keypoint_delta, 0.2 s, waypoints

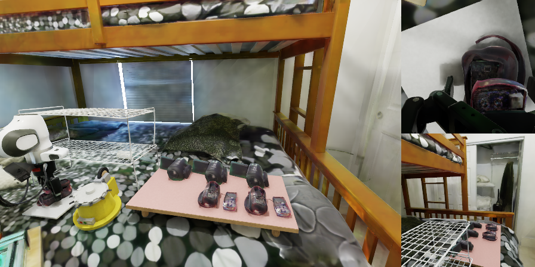R -606 475 693, 3 100 1, -84 2 55, 88. Camera 509, -1 30 95, 100 2 0

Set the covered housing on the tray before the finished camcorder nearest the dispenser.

R501499501496501509504498504
